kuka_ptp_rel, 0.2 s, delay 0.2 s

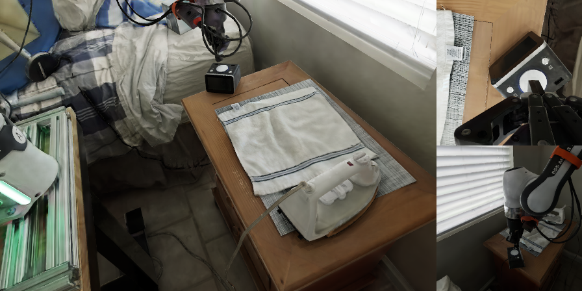R joints 19 37 4 -114 -4 150 21, 549 237 116, -2 1 -100, -10 99 1, 0. Camera 293 -495 557, 18 66 -73, 91 -40 -14

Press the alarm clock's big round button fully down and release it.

PTP_REL {A1 0.06, A2 0.33, A3 -0.03, A4 0.29, A5 0.01, A6 0.03, A7 0.02}
GRIP(0.0)
